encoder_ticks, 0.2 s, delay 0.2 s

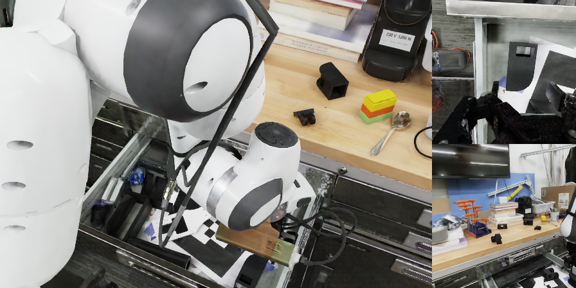R joints -10 24 -4 -146 3 169 -22, 414 -111 191, -5 0 -100, -8 100 0, 65. Camera -32 -257 1012, 60 33 -73, 48 -88 0
1932,2324,2006,391,2085,3966,1799,65

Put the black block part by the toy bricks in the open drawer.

1942,2179,2012,468,2034,3785,1735,76
